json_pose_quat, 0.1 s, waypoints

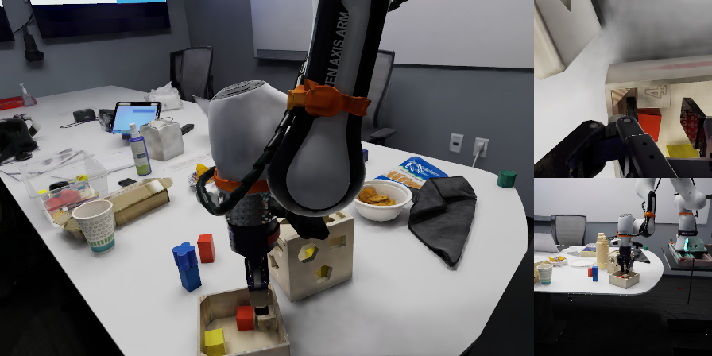R 416 294 64, -1 0 -100, -77 64 0, 38. Camera 78 555 481, 68 -60 -42, -69 -72 -8
{"arm": {"position": [0.416, 0.294, 0.064], "rotation": [0.002, 0.425, -0.905, -0.002], "gripper": 0.038}}

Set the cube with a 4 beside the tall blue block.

{"arm": {"position": [0.417, 0.295, 0.050], "rotation": [0.002, 0.430, -0.903, 0.003]}}
